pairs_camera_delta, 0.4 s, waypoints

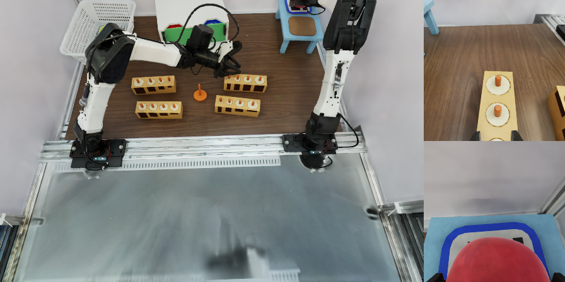R 405 -637 928, 4 -48 87, 100 5 -2, 87. L 100 -284 814, 92 17 35, -2 92 -40, 23. Camera 746, 0 -39 -92

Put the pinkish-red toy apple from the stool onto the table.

R: position x=+0 y=-3 z=-1 rotation rx=+1.0 ry=-0.1 rz=-0.2 grip=+1 | L: position x=+0 y=+0 z=+0 rotation rx=+0.1 ry=+0.1 rz=+0.0 grip=+1
